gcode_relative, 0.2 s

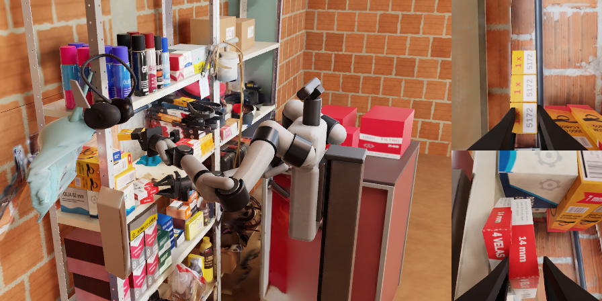R 587 98 40, 74 67 0, 0 0 100, 31. L 621 135 258, 91 -42 -1, -1 0 -100, 19. Base. Camera -294 1605 825, 35 -87 -34, -93 -37 0

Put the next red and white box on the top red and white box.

T1 G91 G1 X0.7 Y0.5 Z3.1 A0.1 B-0.8 C0.0 S59.6
T2 G91 G1 X0.0 Y0.0 Z0.0 A0.0 B0.0 C0.0 S7.8
